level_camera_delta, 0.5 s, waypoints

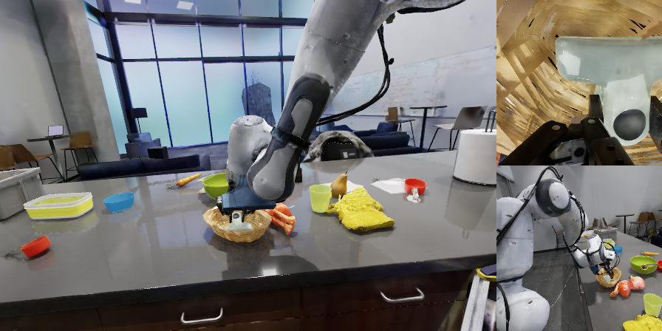R -63 343 620, -17 92 35, -98 -12 -18, 32. Camera 387, -2 26 97, 100 7 0

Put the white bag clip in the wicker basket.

R497503503500500501468
